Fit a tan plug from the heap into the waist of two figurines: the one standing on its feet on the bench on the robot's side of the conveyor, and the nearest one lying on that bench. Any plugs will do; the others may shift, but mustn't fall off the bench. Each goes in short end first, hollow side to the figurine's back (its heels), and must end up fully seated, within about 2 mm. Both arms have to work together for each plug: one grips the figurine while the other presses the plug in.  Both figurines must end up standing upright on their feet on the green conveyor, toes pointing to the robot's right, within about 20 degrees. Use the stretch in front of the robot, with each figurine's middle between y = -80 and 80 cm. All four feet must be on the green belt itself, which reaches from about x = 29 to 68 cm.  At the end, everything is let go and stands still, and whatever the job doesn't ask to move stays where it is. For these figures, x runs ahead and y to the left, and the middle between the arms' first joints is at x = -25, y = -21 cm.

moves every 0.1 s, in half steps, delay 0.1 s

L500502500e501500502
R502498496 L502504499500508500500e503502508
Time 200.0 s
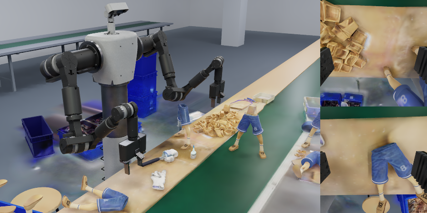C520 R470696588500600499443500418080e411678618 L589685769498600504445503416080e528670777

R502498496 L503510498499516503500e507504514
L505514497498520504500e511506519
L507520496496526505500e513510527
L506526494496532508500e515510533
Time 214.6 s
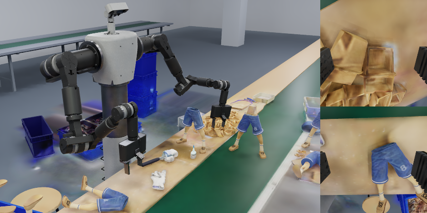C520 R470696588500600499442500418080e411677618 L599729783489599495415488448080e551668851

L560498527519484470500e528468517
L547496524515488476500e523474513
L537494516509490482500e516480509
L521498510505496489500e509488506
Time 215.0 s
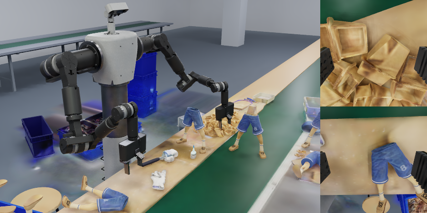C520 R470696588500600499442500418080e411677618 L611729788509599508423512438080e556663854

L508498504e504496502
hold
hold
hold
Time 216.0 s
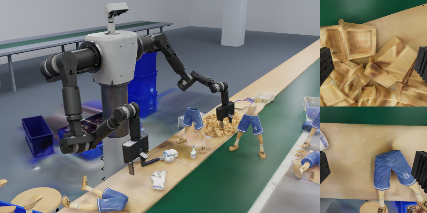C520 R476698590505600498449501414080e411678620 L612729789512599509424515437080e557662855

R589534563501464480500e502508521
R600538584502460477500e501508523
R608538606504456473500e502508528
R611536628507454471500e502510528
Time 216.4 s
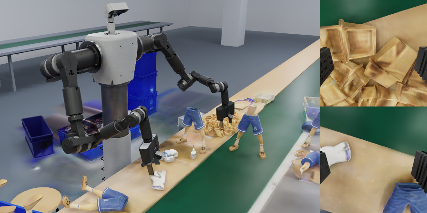C520 R496704604522598502476508403080e411679624 L612729789512599509424515437080e557662855

R611532650510454469500e501508531
R605526670511454466500e501510531
R595520687514456464500e500510532
R581512701519458463500e499510534
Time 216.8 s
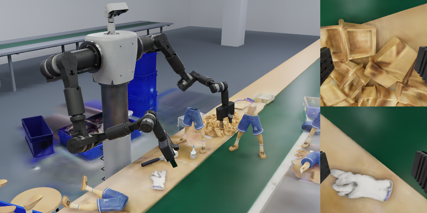C520 R520710636543588520513516402081e412681630 L612729789512599509424515437080e557662855

R566504709520464465500e501508533
R551498707521468467500e500506532
R536490703524472467500e501506531
R520486694526478470500e499506530
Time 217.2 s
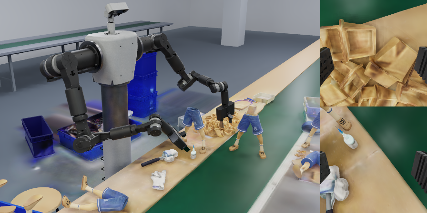C520 R534709679557569545542522412081e411683636 L612729789512599509424515437080e557662855

R507484681524482474500e500506529
R498484665523486477500e499504527
R493484650522490478500e501504526
R486488630519494482500e498504523
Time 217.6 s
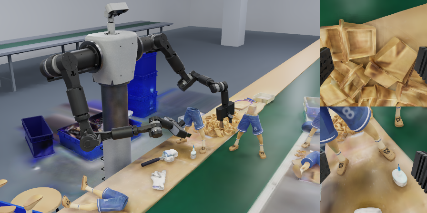C520 R537704715563547562557527422081e411684642 L612729789512599509424515437080e557662855

R484490612517496486500e500502522
R482494594515498490500e501502519
R482498577512500492500e498502516
R484500562510502493500e499502513
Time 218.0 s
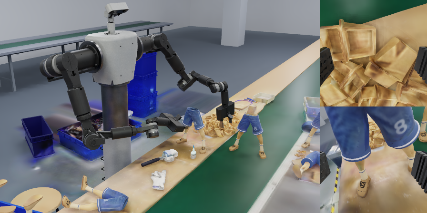C520 R534702736566532568561530427081e411684645 L612729789512599509424515437080e557662855

R486500548508502494500e500502510
R489502534e500500507
R493502519e501500504
R497500507e498500501
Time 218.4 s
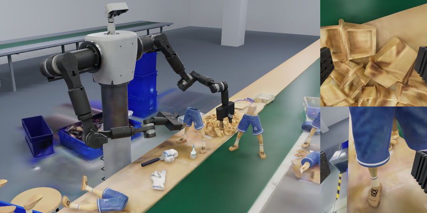C520 R532702745568527569561531427081e411685647 L612729789512599509424515437080e557662855

hold
hold
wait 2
R507506507 L501512502500500500460
R515512514502500499500 L502522503500498500460
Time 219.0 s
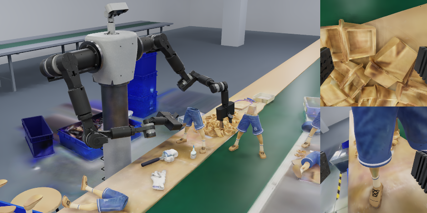C520 R532702746568527569561532427081e411685648 L613729789513599509424516437072e557662855

R518512519 L502524503500498500460
R518512519 L502526503501500502476
R518508519 L502526503501500502488
R518508519500498500500 L502526503
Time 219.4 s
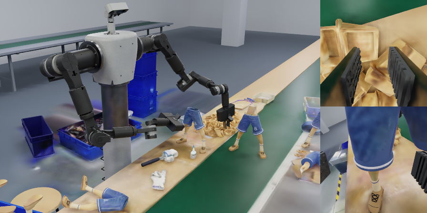C520 R535705749568526569561532428081e414684652 L614733790512599510424516437025e556662855

R519508521 L502526503
R521508520 L502528503
R521506520 L501528502
R521506520 L499526503
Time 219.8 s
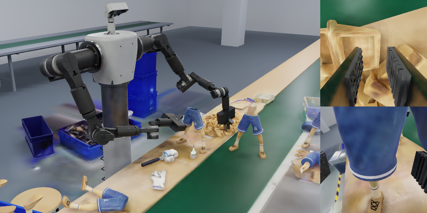C520 R539707753567526569562531428081e417683657 L615739790512599510424516437023e555664854

R518504519 L499524503
R515504519 L502522503
R513504515 L501518502
R511504512 L501516502
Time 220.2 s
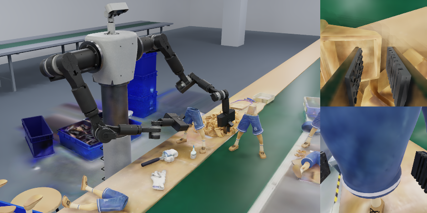C520 R543708756567526569562531428081e420682663 L615743791512599510424516436023e554665853

R508502509 L501512502
R506500508 L501508502
R503500505502500499460e509494496 L500504500500500500477
R501500502502500499460e507496493 L500502500500500500477
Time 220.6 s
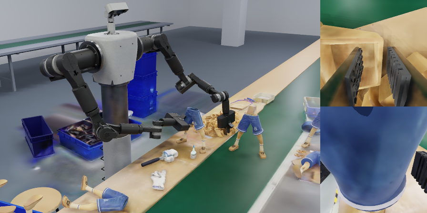C520 R544708758567526569562532428073e421681665 L615745791512599510424516436015e554665853

R500500500500498500460 L498500501500500500492
R500500500498500501460
R502500499498500501460
R500500500499498498460
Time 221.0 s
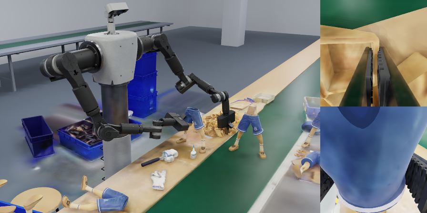C520 R544708758567526570562533429059e422680664 L615745791513599510424516437005e554665853

R502490499 L500482500
R500480500 L500464500
R500462500 L502434499
R500450500 L502412499
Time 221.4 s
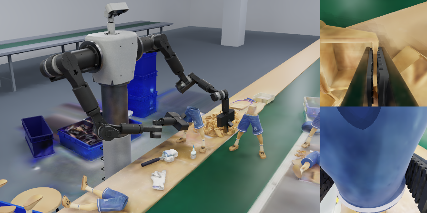C520 R544706758567526570562533429059e423680662 L614741791512599510424515437004e555664854

R502448499 L506410498
R501452497 L506418498
R501472497 L504452499
R502492499 L504484499
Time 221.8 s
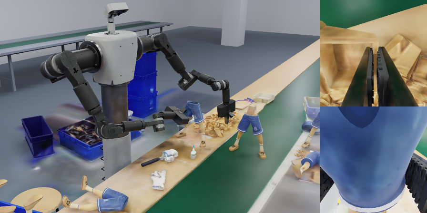C520 R544697758567526570562533429059e427677655 L614725791512599510424516437003e558660856

hold
hold
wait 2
R502498499e500500500
R506494491e495502503
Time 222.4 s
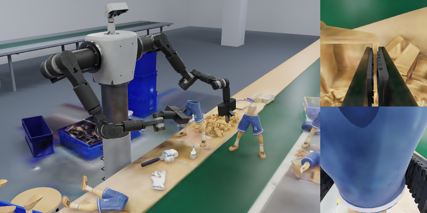C520 R544697758567526570562532429059e427677655 L615724791512599510424516437003e559659856

R512488482499500496490e492506506
R517482472499502491490e488510511
R520482462497502492490e483512514
R524480450498500489490e482514517
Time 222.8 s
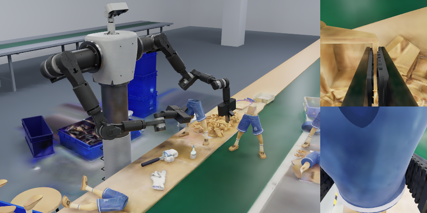C520 R547694754568524570564528428059e426678656 L615724791512599510424516437003e559659856

R528478438498500487490e479514519
R527480426497502485490e477516520
R527482414496504483490e475516520
R523486405495506482490e473516521
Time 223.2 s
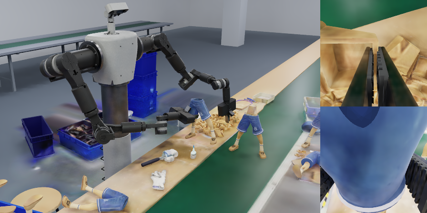C520 R552689741570519569567518428059e421681660 L615724791512599510424516437003e559659856

R518490394493506478490e471516522
R510494387492508477490e470516520
R506498380492510477490e472514519
R497504381490510478490e473514518
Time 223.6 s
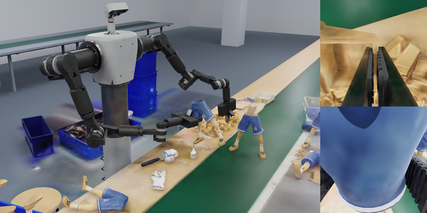C520 R555686719575510566566501425059e416684664 L615724791512599510424516437003e559659856

R492508380488510479490e475512517
R485512385487510477490e474512515
R479514391487512480490e476512514
R476516403489512483490e476510511
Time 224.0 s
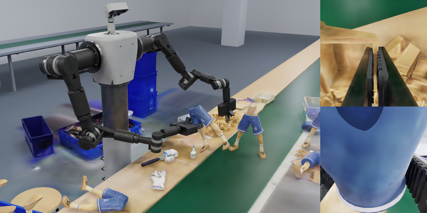C520 R553687695580503560559482422059e411687667 L615724791512599510424516437003e559659856

R476516417487510485490e480508509
R477514434489508488490e484506508
R481510450493506493490e487504506
R490506471495504496490e492502503
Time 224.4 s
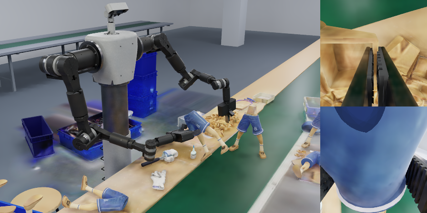C520 R549690679584499555552470420059e407688669 L615724791512599510424516437003e559659856

R495504489e497502502
hold
hold
hold
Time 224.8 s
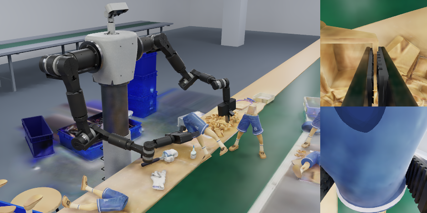C520 R548691677584499554550468420059e406689669 L615724791512599510424516437003e558660855

hold
L489500481495502503497e497506492
L458500427483504514497e493520471
L417492356465510526497e486538440
L379468292448516537497e476552410
L347430251435522544497e467556383
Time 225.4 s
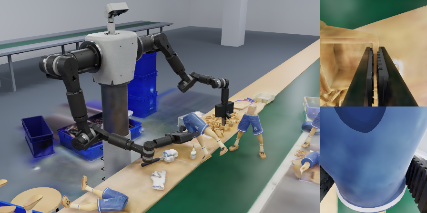C520 R548691677584499554551468420059e406689669 L602723771498600492420494440003e556664847

L324382233426528548497e458554362
L391416339454518529497e472530413
L389388350451520528497e468524406
L340322313431530541497e453524373
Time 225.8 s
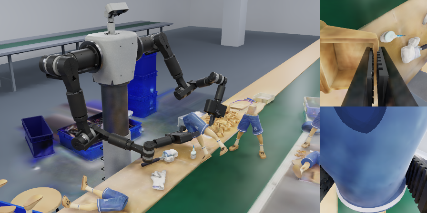C520 R548691677584499554550468420059e406689669 L573703728467583456420450465003e550673826

L391370371453520527497e466514407
L401360400454520524497e466506410
L372306396439530531497e452502390
L371290409436530531497e448496383
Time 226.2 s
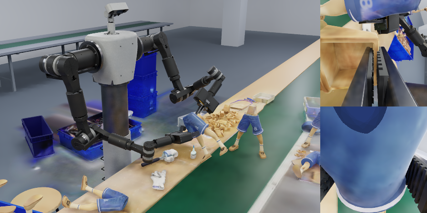C520 R548691677584499554551468420059e406689669 L547671702441551437432427504003e542676807

L407334445451522524497e457492411
L446400474470514513497e473494446
L479458490489506505497e489496476
L496490498
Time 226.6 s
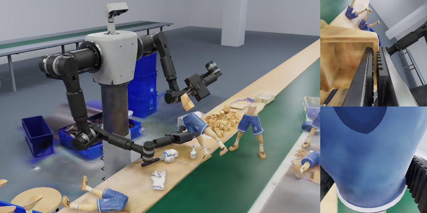C520 R548691677584499554551468420059e406689669 L531643692427522435446424536003e534675790

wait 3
L494504494
L491506490500498500497
L489506491
L489506491e512502521
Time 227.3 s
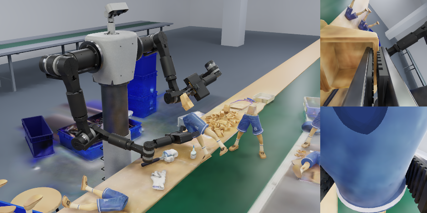C520 R548691677584499554551468420059e406689669 L530643691427522435446424536003e534675790

L489508488e517502525
L493514493501498497497
L492510491
L488510489
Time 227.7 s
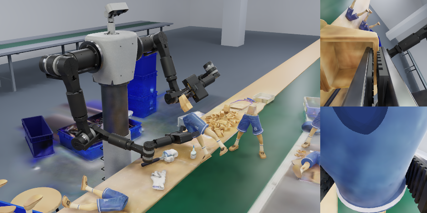C520 R548691677584499554551468420059e406689669 L528644688428522434445424535003e535675792

L489508488e509502513
L491510490e512500518
L493514490500500500497
L492512488
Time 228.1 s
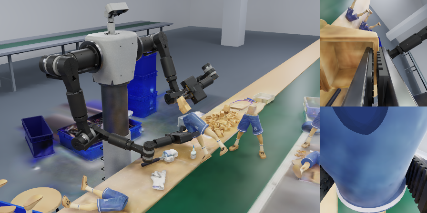C520 R548691677584499554551468420059e406689669 L526646686428521434445425536003e536676793

L497510492
L504508495e513498513
L507510496e518496517
L508514497
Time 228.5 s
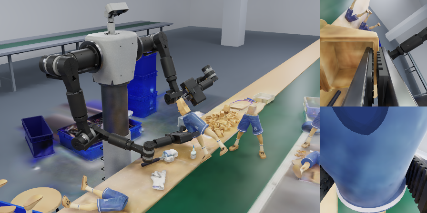C520 R548691677584499554551468420059e406689669 L525648684428521434445424536003e536676794

L508512497
L508510494
L510512493
L510514493
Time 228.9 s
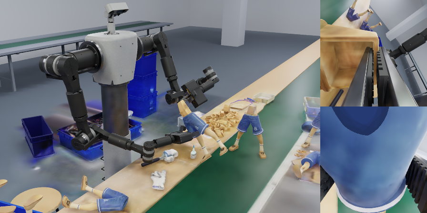C520 R548691677584499554551468420059e406689669 L527650683428521434445424536003e537675795

L507508496e509498510
L507508496e512496511
L509514496
L508510497
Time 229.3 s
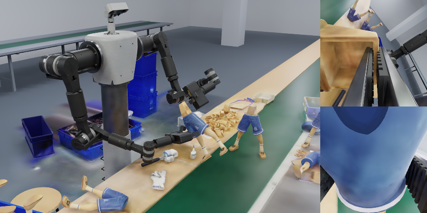C520 R548691677584499554551468420059e406689669 L528652682428521434445424536003e539674795

L505506497
L507508496
L507510496
L507510496
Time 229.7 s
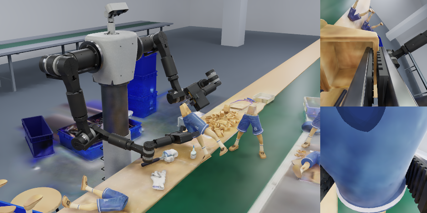C520 R548691677584499554551468420059e406689669 L529654681428521434445424536003e539674795

L507510496
L507508496
L507508496
L507508496
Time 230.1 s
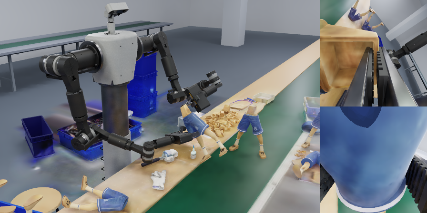C520 R547691677585499553550468420059e406689669 L530656680428521434446424536003e540674794

L505506497
L503504498e508498509
L504506499e508498509
L507508500
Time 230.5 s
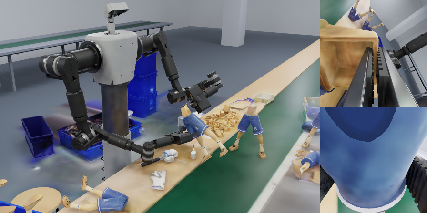C520 R547691676585499553550468420059e406689669 L531656680427520434446424536004e540673795

L504506499
L503504498
L503506498
L505506497
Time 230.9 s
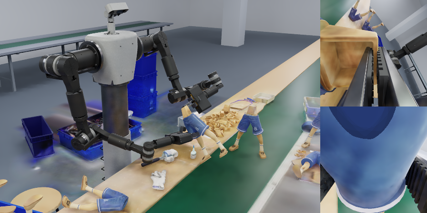C520 R547692676585500553550468420059e406689669 L532656679427520434446424536004e541673795

L500500500500500500497
L500500500
hold
hold
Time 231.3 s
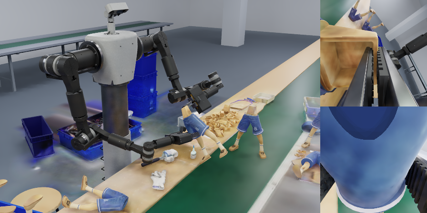C520 R547692676585500553550468420059e406689669 L532656679427520434447423536004e541672794

hold
L502502499500500500529
L502502499500500500529
L501502502500500500517
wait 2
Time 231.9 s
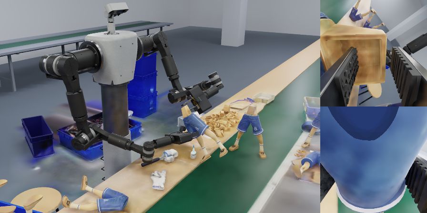C520 R547691677585499553550468420059e406689669 L532657679428521434446424536032e541672794

hold
L507496507500500500513
L517494515500500500513
L514498510
